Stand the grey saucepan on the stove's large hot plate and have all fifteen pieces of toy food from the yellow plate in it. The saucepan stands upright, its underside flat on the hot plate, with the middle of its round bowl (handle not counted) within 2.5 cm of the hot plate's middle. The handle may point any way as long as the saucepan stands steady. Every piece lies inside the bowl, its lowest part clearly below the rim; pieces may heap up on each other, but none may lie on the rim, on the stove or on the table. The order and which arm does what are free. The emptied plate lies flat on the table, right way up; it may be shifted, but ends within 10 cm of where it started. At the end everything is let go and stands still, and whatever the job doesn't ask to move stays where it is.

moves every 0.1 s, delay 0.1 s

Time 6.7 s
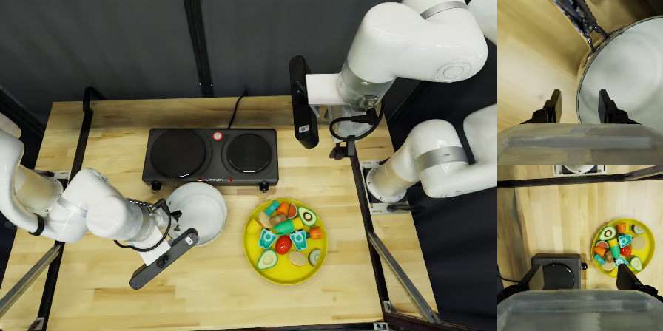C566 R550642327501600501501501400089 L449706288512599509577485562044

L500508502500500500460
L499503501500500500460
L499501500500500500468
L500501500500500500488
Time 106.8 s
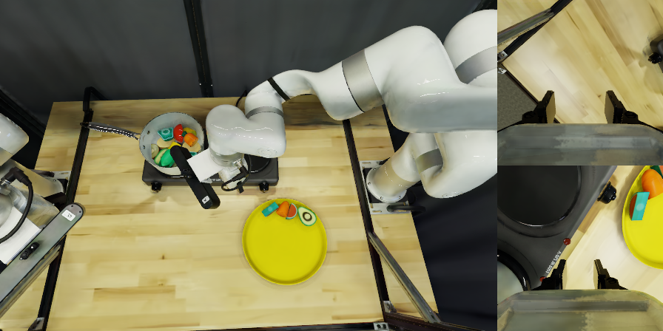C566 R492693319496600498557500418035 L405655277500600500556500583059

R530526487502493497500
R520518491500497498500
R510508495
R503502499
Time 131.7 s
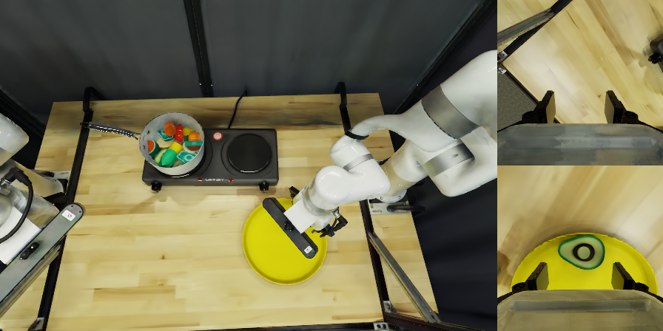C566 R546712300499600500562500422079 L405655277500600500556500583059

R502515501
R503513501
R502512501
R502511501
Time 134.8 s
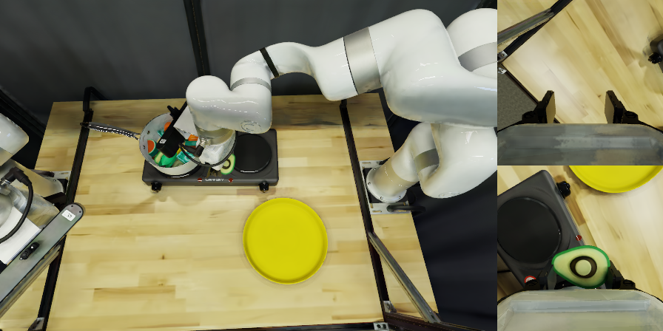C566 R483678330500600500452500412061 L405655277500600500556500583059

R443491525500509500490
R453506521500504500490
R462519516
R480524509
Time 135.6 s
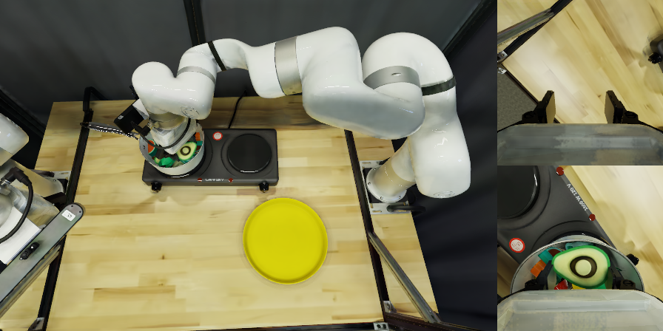C566 R458685341500600500440500420061 L405655277500600500556500583059

R500503500500500500511
R500501500500500500508
hold
hold
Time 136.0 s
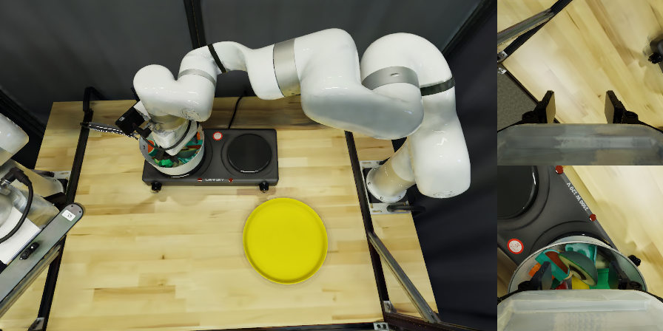C566 R458686341500600500440500420071 L405655277500600500556500583059

hold
hold
hold
R504491500
R507483500
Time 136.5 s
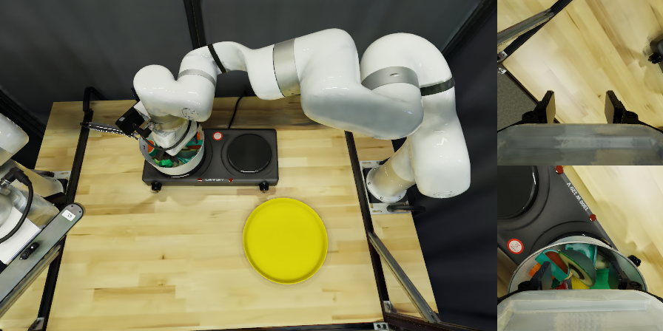C566 R459686341500600500440500420071 L405655277500600500556500583059

R523482501
R540487501
R551487501500494500500
R554486501500489500500
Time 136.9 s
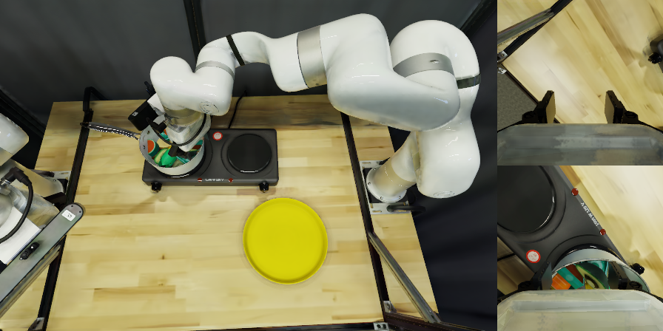C566 R471680342500600500442500418071 L405655277500600500556500583059

R557478501500482500500
R558471501500475500500
R552466501500477501500
R547467501500479501500
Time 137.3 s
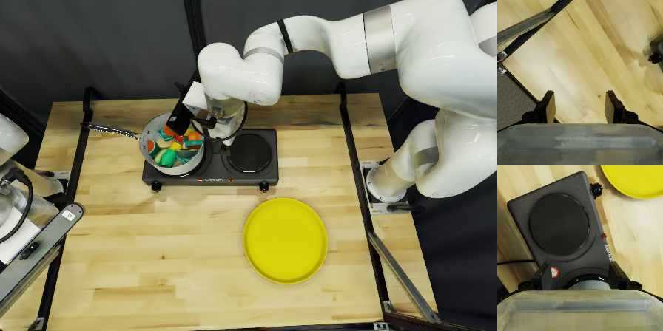C566 R494671342501600500471500404071 L405655277500600500556500583059

R534474500500487501500
R522481500500495501500
R510491501
R502497501
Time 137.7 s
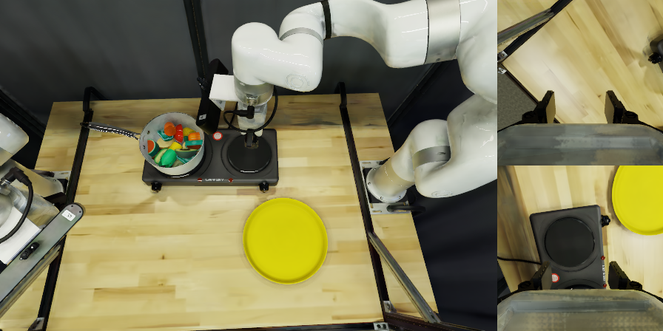C566 R507662342500600500488500401071 L405655277500600500556500583059

hold
hold
hold
hold
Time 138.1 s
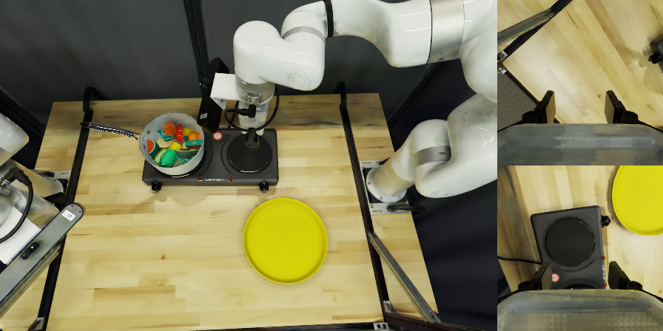C566 R507662343500600500488500401071 L405655277500600500556500583059

hold
hold
hold
hold
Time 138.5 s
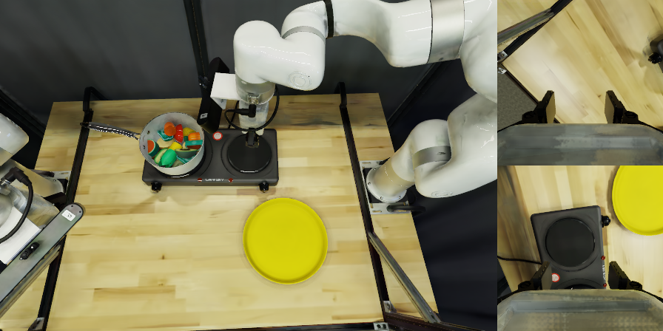C566 R507662343500600500488500401071 L405655277500600500556500583059

hold
hold
hold
hold
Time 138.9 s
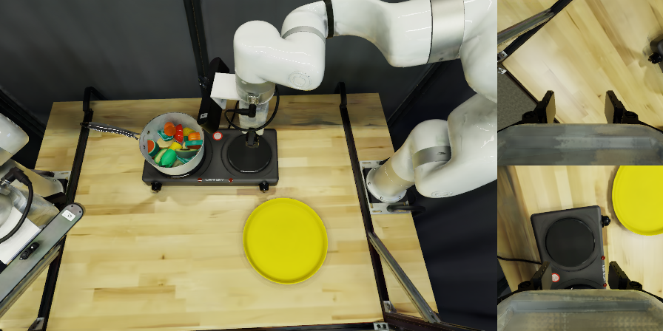C566 R507662343500600500488500401071 L405655277500600500556500583059

done
